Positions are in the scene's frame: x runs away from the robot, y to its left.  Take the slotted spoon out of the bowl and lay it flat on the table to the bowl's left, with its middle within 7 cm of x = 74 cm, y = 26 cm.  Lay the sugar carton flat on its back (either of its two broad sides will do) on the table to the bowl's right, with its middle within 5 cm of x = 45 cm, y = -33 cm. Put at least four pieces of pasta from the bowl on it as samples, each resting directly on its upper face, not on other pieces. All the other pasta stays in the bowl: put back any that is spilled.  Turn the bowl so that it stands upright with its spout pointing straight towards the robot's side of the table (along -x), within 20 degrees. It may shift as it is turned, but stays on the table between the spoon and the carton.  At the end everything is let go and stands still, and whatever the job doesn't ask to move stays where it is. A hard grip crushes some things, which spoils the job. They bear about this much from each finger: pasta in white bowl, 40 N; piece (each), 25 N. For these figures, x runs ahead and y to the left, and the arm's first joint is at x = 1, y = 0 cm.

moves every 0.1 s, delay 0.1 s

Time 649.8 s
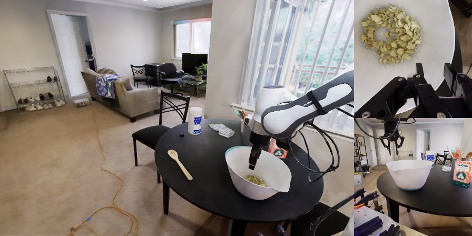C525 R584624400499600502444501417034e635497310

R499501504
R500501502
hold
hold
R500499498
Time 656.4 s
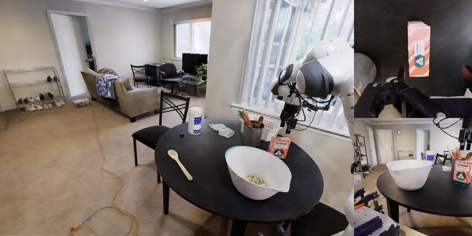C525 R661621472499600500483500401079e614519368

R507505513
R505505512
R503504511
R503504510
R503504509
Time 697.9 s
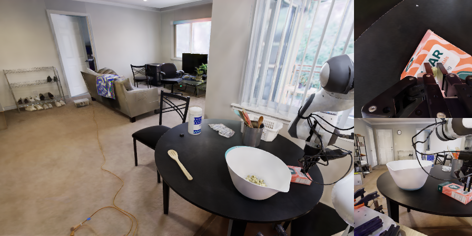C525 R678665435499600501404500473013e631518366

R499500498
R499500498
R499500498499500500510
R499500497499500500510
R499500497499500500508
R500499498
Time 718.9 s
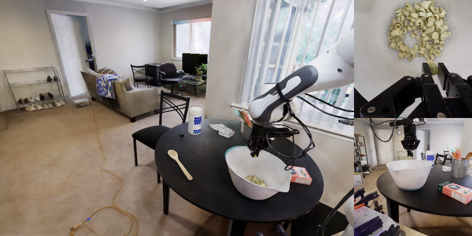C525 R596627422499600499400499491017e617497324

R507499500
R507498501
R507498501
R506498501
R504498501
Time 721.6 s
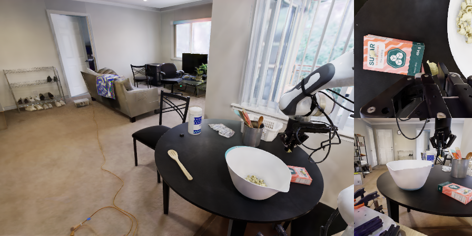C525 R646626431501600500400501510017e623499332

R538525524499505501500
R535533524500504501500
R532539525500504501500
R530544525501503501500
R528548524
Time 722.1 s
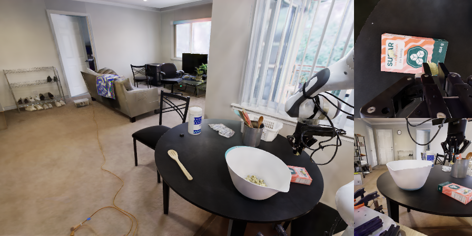C525 R659635434500600498401501514017e624503343

R526551523
R522549522
R518547522
R515542521
R513537520
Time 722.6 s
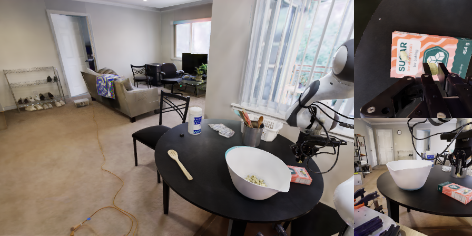C525 R667650436500600497401501514017e626509355

R510533519
R507529517
R504526516503502500500
R502523515503502500500
R501518515503501501500
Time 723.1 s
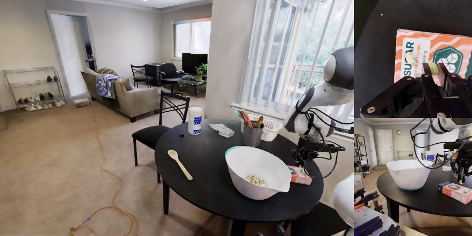C525 R670657437501600497401501515017e628514361

R501517514
R502517514
R502518513502502500500
R501519513502502500500
R500517513502502500500
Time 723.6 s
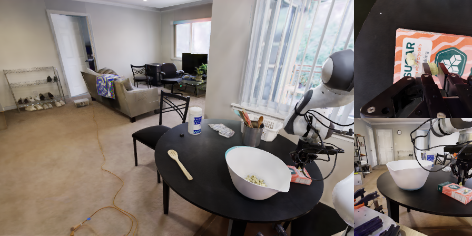C525 R670660437500600497401501514017e628515363

R500514513503502500500
R500512513503502500500
R500510513503502501500
R500510512503502501500
R500510512503502501500
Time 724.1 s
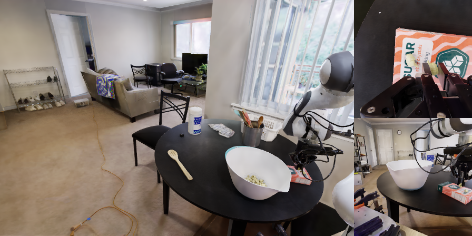C525 R670661438500600498401501514017e629516365

R501509510
R501507507
R501504504
hold
hold
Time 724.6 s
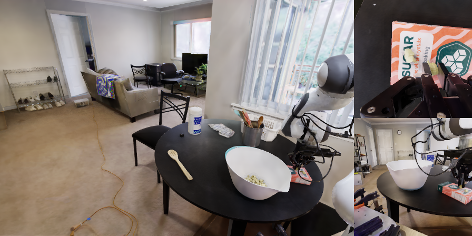C525 R670664441500600500401500516017e629518367

R500498499
R499498499
R499498498
R499498498
R499498498
R499498498
R499498498
R499498498
R499498498
R499498498
R499498498
R499498498
R499499498
R499499498
R499500498
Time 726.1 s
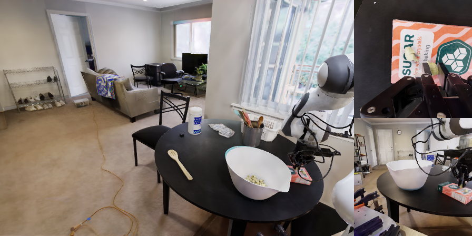C525 R670664441500600500401500516017e629518367

hold
hold
hold
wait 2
R500500500500500500510
R500500500500500500510
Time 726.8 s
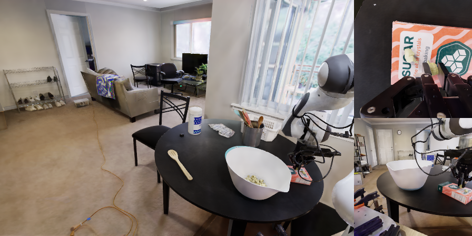C525 R670664441500600500401500516018e629518366

R500499500500500500508
hold
R499486500
R499472500
R490454494499502500508
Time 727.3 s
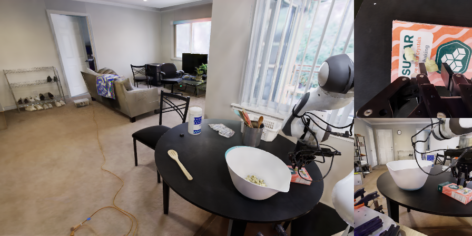C525 R670662441500600501401499516027e628516364

R483440488498504499508
R473431481498507499506
R465429476498509499500
R455435469498510499500
R450443465498511499500
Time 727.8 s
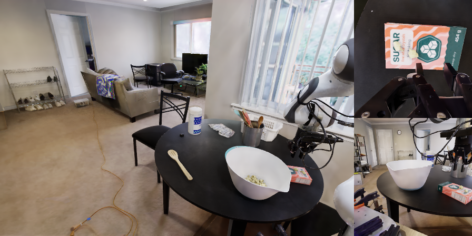C525 R661639439499600501402499521035e625506349

R450461464498510498500
R453476465499509498500
R457487467499509498500
R470494475498507498500
R471498477499507498500
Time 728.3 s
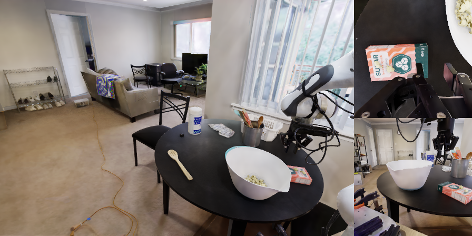C525 R642628428498600500404498529035e623498331

R469500479499507498500
R464502478499507497500
R471501483500506497500
R470504484501505497500
R469507484501506498500
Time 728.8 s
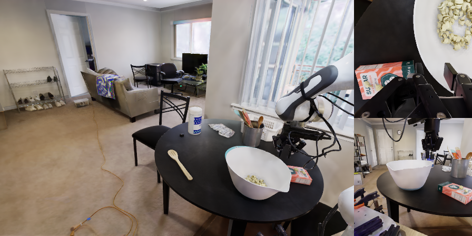C525 R630629420498600498406499534035e622497324

R466511482501506498500
R473509486501505497500
R476517488502505497500
R479524490502505498500
R480529490501504498500
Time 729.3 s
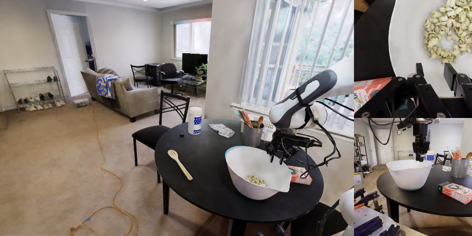C525 R618634414498600499407499538035e620496321

R484525494501504498500
R488525498500503498500
R491524502500503498500
R493524503500503498500
R493523504500503499500
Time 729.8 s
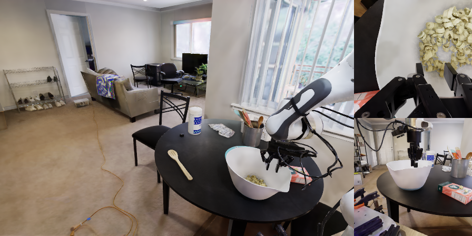C525 R614641410499600499408500538035e619497324

R493521504500503499500
R494516505500503499500
R494514505500503499500
R494514505500503500500
R494514504500503500500
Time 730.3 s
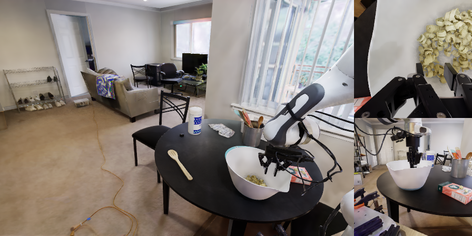C525 R613646410500600499408500538035e618497329

R494515504500503500500
R494514504500503500500
R495511505500503500500
R496509505
R496507506
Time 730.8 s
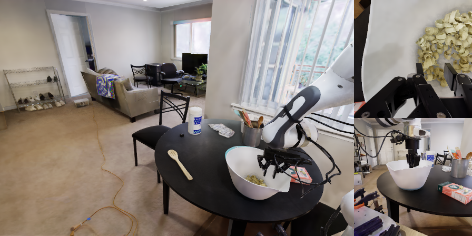C525 R612648409500600499408500539035e617498331

R496506506
R496506506
R497505505
R498504505
R500502505
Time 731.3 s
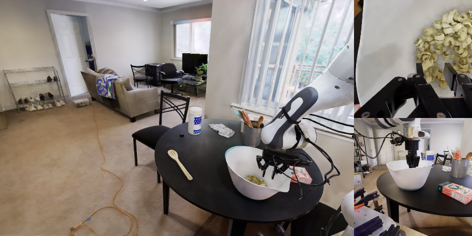C525 R611650410500600499408500540035e617498332

R501500504
R502499503
R502499501
hold
hold
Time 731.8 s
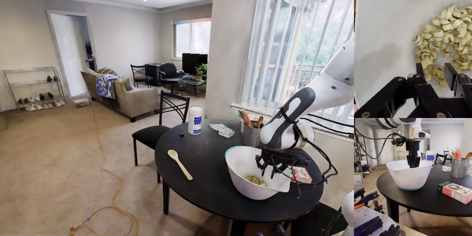C525 R611650411500600499409500541035e616499334

hold
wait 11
R500505498500495500488
R500511499500491500488
R501521499501484500491
R501530500501480500500
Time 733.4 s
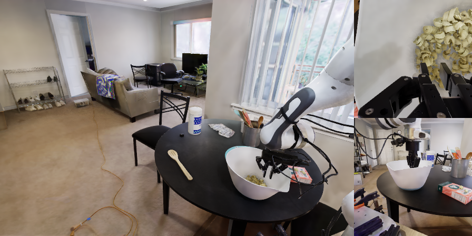C525 R611651410500600498406501535022e616499336

R500534501501479500500
R500535502501480500500
R500532503502483500500
R500529505502486500500
R501520506502491500500
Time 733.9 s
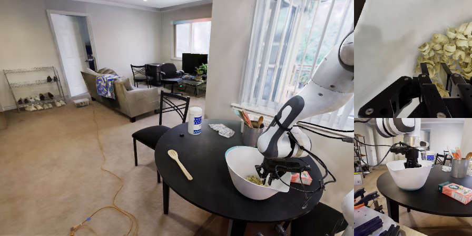C525 R611661409501600498401501512022e614502344

R501518507502495500500
R501516509502497501500
R500515509502498501500
R500514509
R500514508
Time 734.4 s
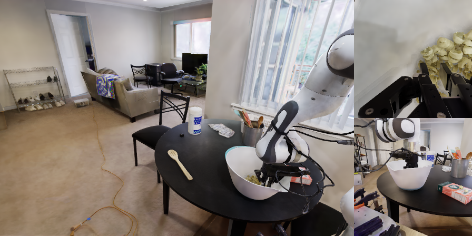C525 R611666408501600498400501508022e613505349

R500514508
R500514508
R500513508
R500511508
R500508508
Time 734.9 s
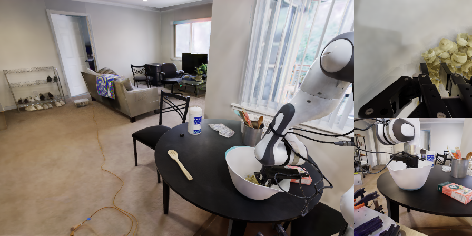C525 R611669408501600498400501508022e612507352

R500506508
R500505508
R500505508
R500505508
R500504507
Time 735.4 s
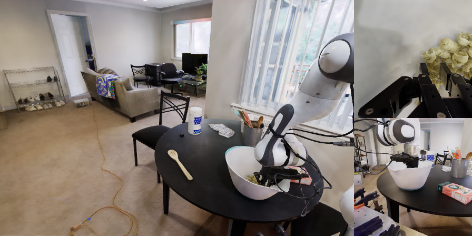C525 R611670409500600499400501508022e612507353

R500504505
R500504503
R500504502
R500503502
R500503502
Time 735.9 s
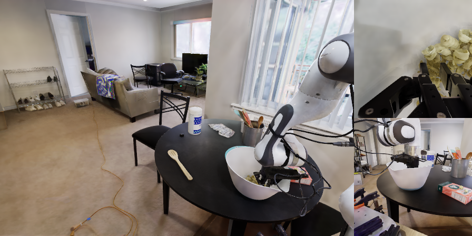C525 R611670410500600499400500508022e613508354

R500502502500499500506
R500501502500500500506
hold
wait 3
R501501499500500500493
R501501499500500500493
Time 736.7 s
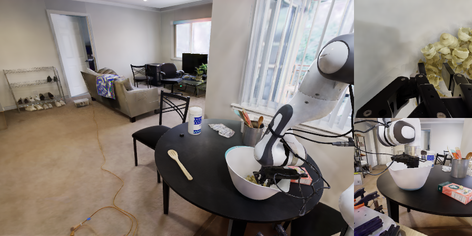C525 R611670410500600500400500507027e613508354

R501501499500500500495
hold
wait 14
R500499499500500500505
R500499499500500500505
hold
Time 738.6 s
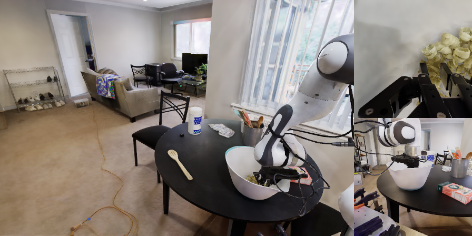C525 R611670410500600500400500507027e613508354

hold
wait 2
R501499500500500499494
R501499500500500499494
hold
hold
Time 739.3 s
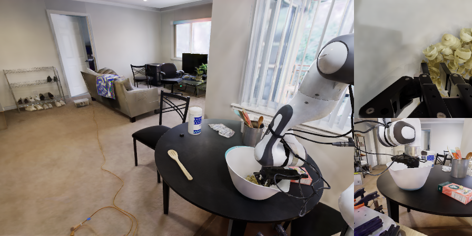C525 R612670410500600499400500507021e613508354

hold
hold
hold
hold
R499499500500500500505
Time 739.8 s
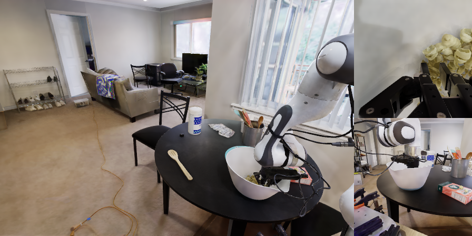C525 R612670410501600500400501507021e612508354

R499499500500500500505
hold
hold
hold
hold
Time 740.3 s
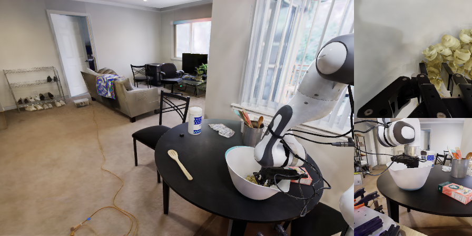C525 R611670410501600499400501507026e612508354

R500499501500501501494
R500499501500500501494
hold
hold
hold
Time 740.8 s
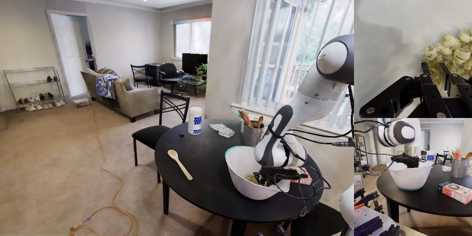C525 R611670410500600500400501507020e613508354

hold
hold
hold
R500499501500500500506
R500499501500500500506
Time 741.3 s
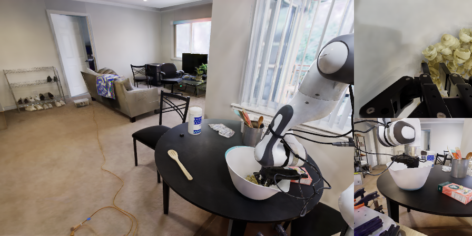C525 R611670410500600500400500507021e613508354

hold
hold
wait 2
R500500500500500500493
R500500500500500500493
R500500500500500500495
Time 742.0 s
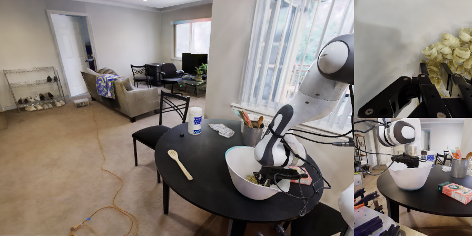C525 R611670410500600500400500507018e613508354

hold
hold
hold
R500500500500500500505
R500500500500500500505
hold
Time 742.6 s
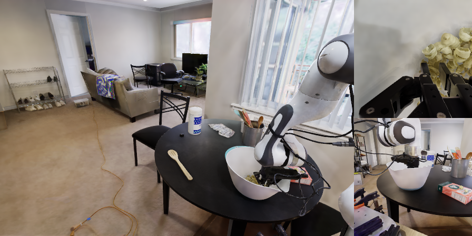C525 R612670410500600500400500507024e613508354

hold
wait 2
R500500500500500500494
R500500500500500500494
hold
hold
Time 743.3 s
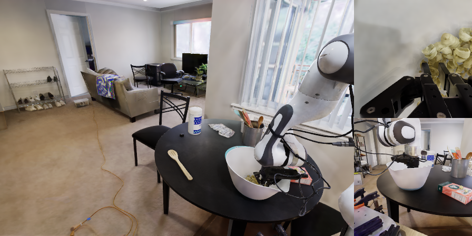C525 R611670410500600500400500507018e613508354

hold
hold
R500500500500500500506
R500500500500500500506
hold
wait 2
